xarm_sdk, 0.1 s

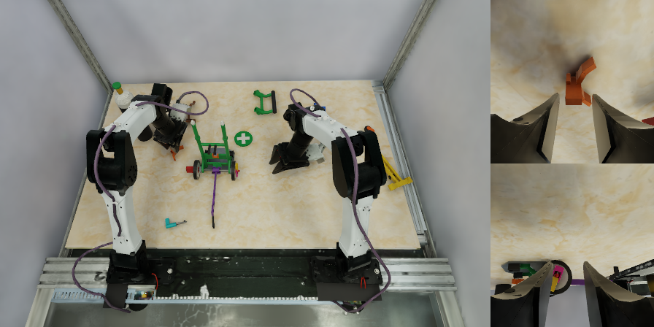R 331 -112 53, -13 27 -95, -97 -22 7, 34. L 427 257 39, 19 -10 -98, -43 -90 2, 38. Camera -158 -46 946, 49 4 -87, 1 -100 -4
right.set_servo_cartesian([331.1, -112.0, 52.5, 175.8, 17.2, -78.7])
right.set_gripper_position(327)
left.set_servo_cartesian([426.9, 257.2, 39.5, 179.0, -12.3, -25.0])
left.set_gripper_position(366)

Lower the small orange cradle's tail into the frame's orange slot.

right.set_servo_cartesian([331.1, -112.0, 52.7, 175.7, 17.2, -78.8])
right.set_gripper_position(331)
left.set_servo_cartesian([433.6, 256.6, 33.8, 179.7, -14.2, -25.1])
left.set_gripper_position(370)
